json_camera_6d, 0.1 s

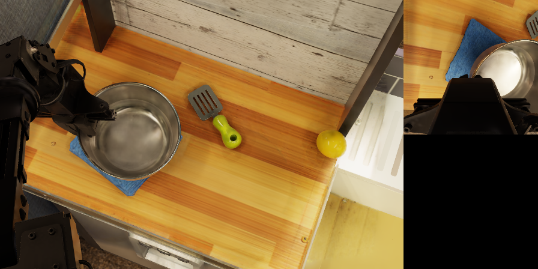R -136 -13 749, 24 35 91, 96 5 -27, 5. Camera 768, 0 -34 -94
{"arm": {"position": [-0.136, -0.013, 0.749], "rotation": [0.139, -0.935, 0.327, 0.961, 0.048, -0.272], "gripper": 0.005}}

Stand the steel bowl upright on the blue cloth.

{"arm": {"position": [-0.148, -0.014, 0.761], "rotation": [0.121, -0.935, 0.332, 0.962, 0.029, -0.270], "gripper": 0.000}}
